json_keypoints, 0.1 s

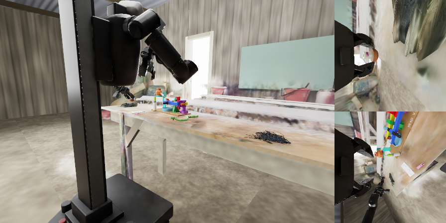R 342 118 275, 52 61 -60, -60 76 26, 75. L 579 589 58, 70 7 -71, -10 100 0, 54. Camera -577 -840 258, 76 62 -18, 63 -77 0
{"right": {"points": [279.8, 45.0, 346.6, 370.4, 82.0, 262.4, 313.6, 154.3, 286.9]}, "left": {"points": [494.6, 580.9, 143.1, 575.4, 625.8, 58.2, 582.6, 552.3, 58.3]}}

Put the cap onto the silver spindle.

{"right": {"points": [279.8, 44.8, 346.5, 370.4, 82.1, 262.6, 313.9, 154.0, 286.9]}, "left": {"points": [493.6, 584.7, 147.9, 575.2, 622.4, 63.2, 582.5, 564.0, 64.7]}}
